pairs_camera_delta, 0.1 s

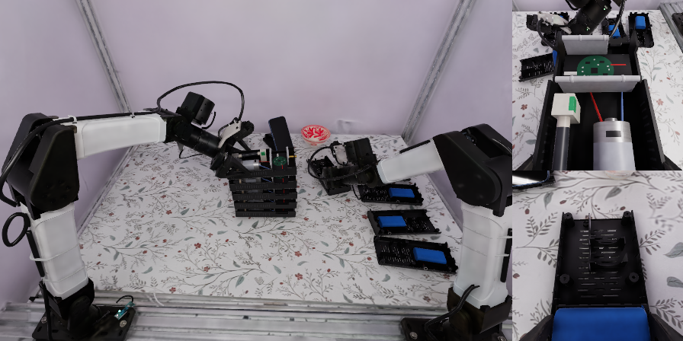R 262 18 888, -18 4 98, 97 -18 18, 73. L -24 -21 701, 86 40 33, -3 68 -73, 84. Camera 643, -1 -74 -67

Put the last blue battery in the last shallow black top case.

R: position x=+1 y=+4 z=+1 rotation rx=-0.8 ry=-0.1 rz=-0.5 grip=-17 | L: position x=-1 y=+6 z=+5 rotation rx=-1.4 ry=-1.1 rz=+0.5 grip=-13
